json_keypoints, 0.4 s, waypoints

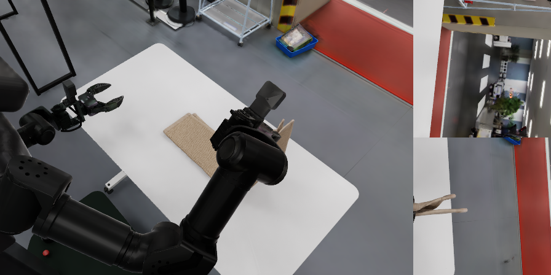R 578 -409 404, 71 1 -70, -3 -100 -4, 9. L 475 243 148, 99 -5 -9, -4 -99 12, 96. Camera 66 -680 1168, 40 41 -82, 72 -69 0
{"right": {"points": [492.0, -409.2, 488.0, 578.1, -394.2, 404.5, 577.2, -422.9, 403.4]}, "left": {"points": [355.5, 249.8, 159.4, 472.3, 185.8, 155.5, 477.3, 300.8, 141.4]}}

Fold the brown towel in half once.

{"right": {"points": [494.6, -292.7, 484.2, 579.8, -276.4, 400.7, 579.4, -296.3, 398.8]}}
